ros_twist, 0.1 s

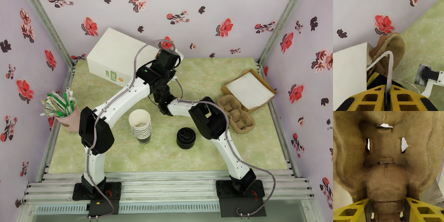R 548 72 185, 97 22 6, 3 15 -99, 34. L 471 13 280, 84 -5 -54, -40 -74 -55, 3. Camera -168 8 965, 51 0 -86, -2 -100 0

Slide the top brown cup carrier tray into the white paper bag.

right_twist: {linear: {x: -0.002, y: 0.028, z: 0.012}, angular: {x: 0.02, y: -0.04, z: -0.06}}
right_gripper: {position: 0.033}
left_twist: {linear: {x: 0.005, y: 0.004, z: 0.000}, angular: {x: 0.00, y: 0.00, z: 0.00}}
left_gripper: {position: 0.000}
